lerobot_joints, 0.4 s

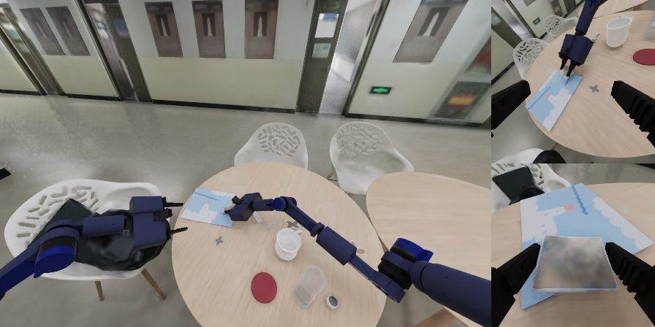R joints -39 90 44 -55 60 38 -36, 647 71 52, 40 71 -58, 84 -54 -7, 63. L joints 48 51 -47 -119 -55 49 26, 478 224 220, 48 -72 -51, -87 -34 -34, 82. Base. Camera 127 -1 725, 79 0 -61, 0 -100 0
{"right_j1.pos": -38.6, "right_j2.pos": 90.1, "right_j3.pos": 44.4, "right_j4.pos": -54.8, "right_j5.pos": 59.8, "right_j6.pos": 38.5, "right_j7.pos": -36.3, "right_grip.pos": 76, "left_j1.pos": 48.2, "left_j2.pos": 50.8, "left_j3.pos": -47.4, "left_j4.pos": -118.6, "left_j5.pos": -54.6, "left_j6.pos": 49.4, "left_j7.pos": 26.4, "left_grip.pos": 100, "forward.pos": 0.0, "left.pos": 0.0, "turn_left.pos": 0.0}

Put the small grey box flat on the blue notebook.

{"right_j1.pos": -35.6, "right_j2.pos": 94.2, "right_j3.pos": 39.1, "right_j4.pos": -50.9, "right_j5.pos": 57.4, "right_j6.pos": 34.0, "right_j7.pos": -34.2, "right_grip.pos": 26, "left_j1.pos": 48.2, "left_j2.pos": 50.8, "left_j3.pos": -47.4, "left_j4.pos": -118.6, "left_j5.pos": -54.6, "left_j6.pos": 49.4, "left_j7.pos": 26.4, "left_grip.pos": 100, "forward.pos": 0.0, "left.pos": 0.0, "turn_left.pos": 0.2}
